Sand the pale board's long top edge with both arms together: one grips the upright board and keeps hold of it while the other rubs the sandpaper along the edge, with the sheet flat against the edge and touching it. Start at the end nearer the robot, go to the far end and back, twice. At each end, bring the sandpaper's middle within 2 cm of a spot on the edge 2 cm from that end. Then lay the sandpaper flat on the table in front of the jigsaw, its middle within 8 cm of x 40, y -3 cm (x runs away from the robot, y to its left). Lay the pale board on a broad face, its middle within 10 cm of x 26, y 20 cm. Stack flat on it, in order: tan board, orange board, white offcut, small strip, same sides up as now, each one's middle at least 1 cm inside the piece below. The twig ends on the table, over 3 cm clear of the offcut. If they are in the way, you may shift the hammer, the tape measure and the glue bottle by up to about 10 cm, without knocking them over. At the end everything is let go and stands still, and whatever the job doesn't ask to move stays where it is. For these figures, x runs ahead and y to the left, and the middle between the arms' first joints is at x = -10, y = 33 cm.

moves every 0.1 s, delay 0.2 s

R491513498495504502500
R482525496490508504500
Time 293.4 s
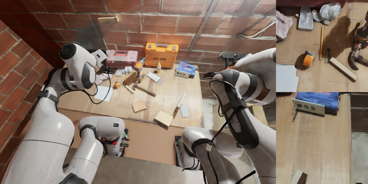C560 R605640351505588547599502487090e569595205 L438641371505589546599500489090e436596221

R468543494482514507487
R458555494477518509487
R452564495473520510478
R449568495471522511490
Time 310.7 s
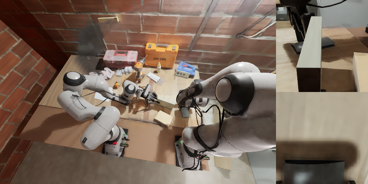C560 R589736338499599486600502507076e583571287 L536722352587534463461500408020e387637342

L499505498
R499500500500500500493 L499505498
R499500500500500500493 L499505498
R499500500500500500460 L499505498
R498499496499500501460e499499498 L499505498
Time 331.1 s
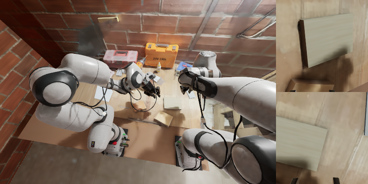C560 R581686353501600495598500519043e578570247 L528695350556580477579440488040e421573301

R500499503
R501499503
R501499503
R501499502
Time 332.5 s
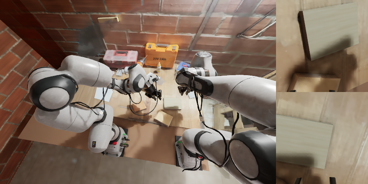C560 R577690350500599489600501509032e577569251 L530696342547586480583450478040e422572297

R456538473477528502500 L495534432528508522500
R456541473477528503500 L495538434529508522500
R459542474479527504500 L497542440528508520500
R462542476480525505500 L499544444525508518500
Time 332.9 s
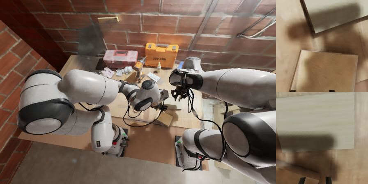C560 R564700342492595471598503481026e577568263 L531701321523597501588479458040e428569284

R469540481484521504500 L500544454519506514500
R475538485488517503500 L502542465513504511500
R484526491492511501500 L504531480506502507500
R491513495495506499500 L503522490501500505500
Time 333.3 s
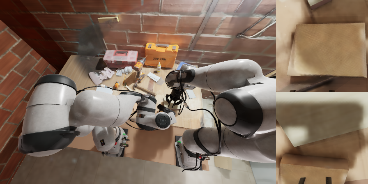C560 R554712335479588457592503460026e577569277 L530710305509596525586506449040e438568275

R495503498498503498500 L502514496498498503500
R497497500 L501510498499498502500
R498496499 L500507497
R498496498 L499507496
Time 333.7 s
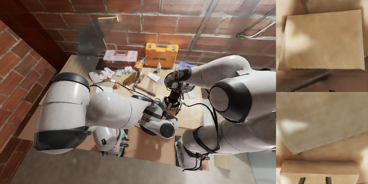C560 R551719333474584453588501453026e577571287 L531716301504595531584513447040e448569276

R499497497 L499507495
R500497497 L500506496
R501497498 L500504497
R502497498 L501502499
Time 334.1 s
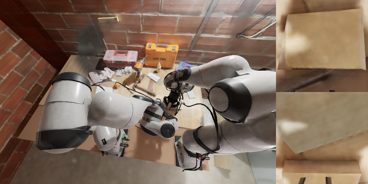C560 R550719333474584453587500452026e577571287 L531717301503595531584514448040e449569277

R502497498
R502498497
R502499496
R501500496
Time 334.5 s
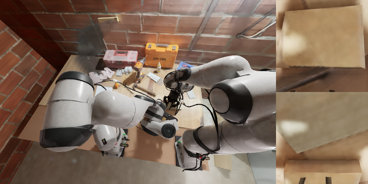C560 R550718334474585454587500451026e577571286 L531718300502595530584514448040e451569277

R501501498
hold
hold
hold
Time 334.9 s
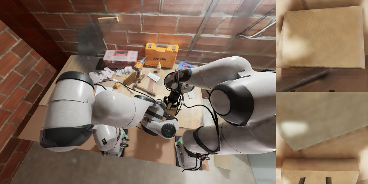C560 R550718333475585454587500451026e577571285 L531718300502595530584514448040e451569278

hold
R499508500 L501507501
R499515498 L502514503
R498521497 L503521503
R497527496 L504528501
R495529497 L505530498496500500500
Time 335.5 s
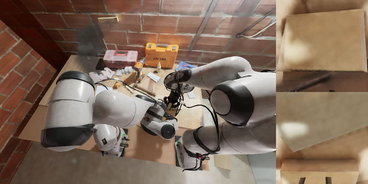C560 R550719332475585454587500451026e577571285 L531719302503594533584515448040e452569278

R494529498 L506530497495500501500
R494527499 L506526496495500501500
R495525500 L506523496496500501500
R495522500 L506519497497500500500
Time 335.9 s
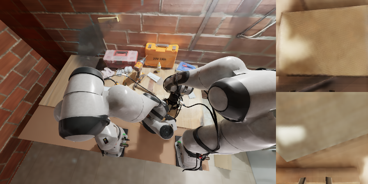C560 R550724331476586455587498451026e577572288 L531725303503594533584515448040e460570284

R495520501500499503500 L505518497497500500500
R495516502500499503500 L503514497497500500500
R495513502500498503500 L502510497497500500500
R496510502500498503500 L502507497497500500500
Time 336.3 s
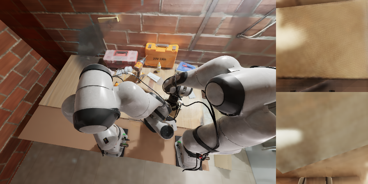C560 R550728330476586454587498450026e577573292 L532729303503594533584515447040e465572288

R496508502500498503500 L502505497
R496508502500498503500 L502504497
R496508502500498503500 L501504497
R496508502 L500504497
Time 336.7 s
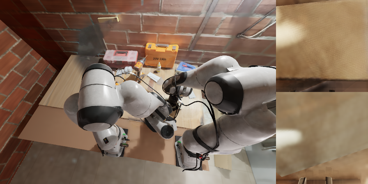C560 R550729330476586454587498450026e577574294 L532731303503595532584515447040e467572289

R497506502 L500504498
R498504503 L500503498
R498501503
R499499503
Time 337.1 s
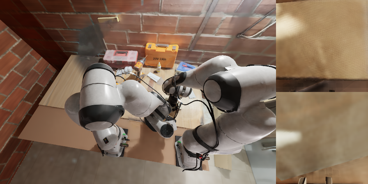C560 R550731330475585454587500451026e577574296 L532731303503595531584514447040e467573290

R500498501
R500498500
R501498499
R501498499 L499499501
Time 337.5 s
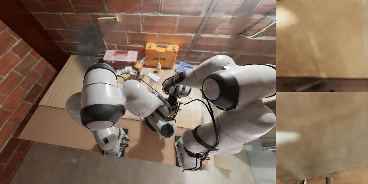C560 R549732331474585454587500451026e577575297 L533732302503595530584514447040e468573291

R501498499 L499499502
R501498499 L499499502
R501498499 L499499501
R501498499
R501498498
R498498495 L503499505
R496498491 L506499510
R494498487 L508498513
R493498484 L508498514
R494498484 L508498513
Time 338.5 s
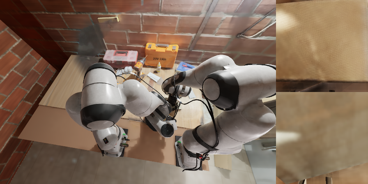C560 R548732331474585454587500451026e577575297 L533732304504595530584514447040e468573291

R495497486 L507499512
R496497486 L506499511
R496497486 L506499510
R496497485 L507499510
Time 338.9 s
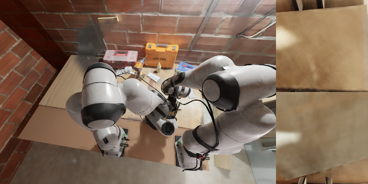C560 R547732329473585454587501451026e576575297 L534731305504595531584514447040e468573291

R496498485 L507499509
R495491483 L508492511
R494485482 L509486513
R494476482 L509475513
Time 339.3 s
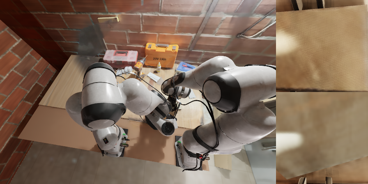C560 R547732329474586455587501450026e576574295 L534731306504595531584514447040e468573291

R494468482 L509464513
R496461483497500500500 L509454515
R497458484497502499500 L509446517504503497500
R502463486496506499500 L511446521504507497500
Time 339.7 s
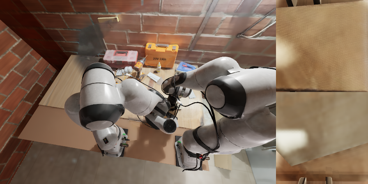C560 R547727330473586456587502451026e576572289 L534729305501596527584514447040e466572290

R507470489495510498500 L513450525504510496500
R513481493495515498500 L516459531504515496500
R516490497494519499500 L519468537503518496500
R518496498494522500500 L521476540502521497500
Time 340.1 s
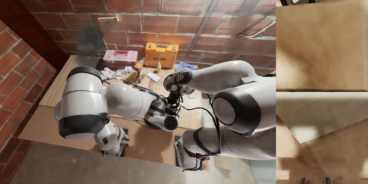C560 R548716331471587459585504447026e576569279 L535720308502596528580515442040e457570283

R517500499494523501500 L522481541501522496500
R517501501494524501500 L523484543501524496500
R515501503494524500500 L524486544501524496500
R514502504495524500500 L526487544501524496500
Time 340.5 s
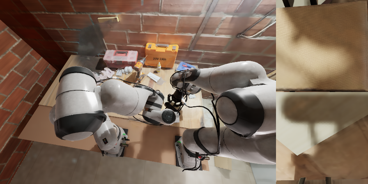C560 R554714335464586465574504433026e578569276 L537717314507596528570515430040e454569283

R514503504495524500500 L528489544501524496500
R514503505495524500500 L530491543501525496500
R514503505495524500500 L533492543500525496500
R514502507496523500500 L535492542500525496500
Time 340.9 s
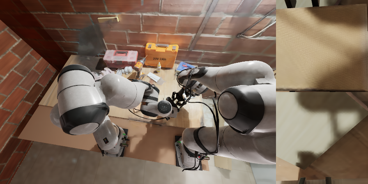C560 R561714341455586475554504416026e580569276 L539715325514596525549515414040e454569287

R513502507496523500500 L537493541500524496500
R512502508496524501500 L538493541500524496500
R511501509496524501500 L539493540500524495500
R510501509496523501500 L540494539500523495500
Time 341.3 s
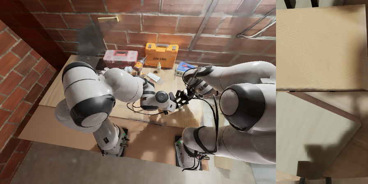C560 R567714346450586486533503406026e582569276 L542715336519596520527514405040e457570291

R509501510496523501500 L541495537501523494500
R507505508496520501500 L540499532501520495500
R505509507497518501500 L539504526501517495500
R500515504497513501500 L535511518500512495500
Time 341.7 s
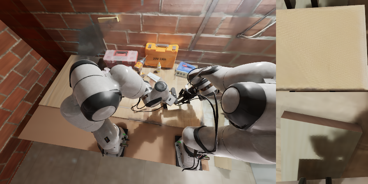C560 R572714351448585497510503401026e583569276 L545715346522596514504513401040e462572296

R497522501496508502500 L532518511500508495500
R495526499496504502500 L528522506500505495500
R495529500496501502500 L525524502500503495500e523517529
R496529500497499502500 L522521501500502495500e519515525
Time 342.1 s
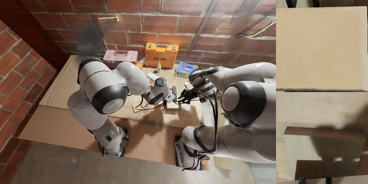C560 R575716352448586505497504400026e583569277 L548718352524596511493513401040e466574301

R497527501497499502500 L519517502500502495500
R499520504498499501500 L516509503500500495500
R502514505 L514502502500500496500
R506509504 L508498502501500497500
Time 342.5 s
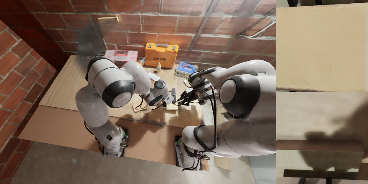C560 R575723351448585504495502400026e585570283 L549726352525596510491513401040e471578307

R511507504 L502497502501501497500
R515504503 L497495502500501497500
R519501503 L492493502
R521489502 L488482502
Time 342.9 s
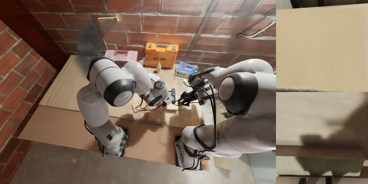C560 R576724351448585504495501400026e585571285 L549727353527596510491513401040e471578309

R523477502 L485470502
R521469501 L485462500
R518462501 L484458498
R514469500 L484468496
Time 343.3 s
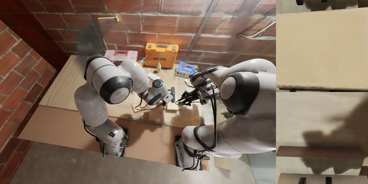C560 R578722351446584503496501400026e586571284 L549723354530595510491513401040e467577309

R512479499 L486480495
R511490496498501498500 L487491495
R511498493497501498500 L489498496
R512501492496501498500 L490500496
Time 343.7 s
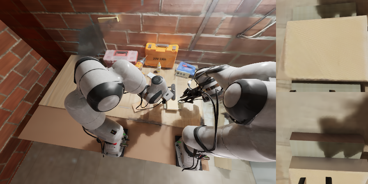C560 R579714353446584504497503400026e585569277 L548714355530595511490514401040e462573302

R512501493496501498500 L492499497
R510500496497501499500 L493498498
R507499498 L495497499
R504498501 L497497499
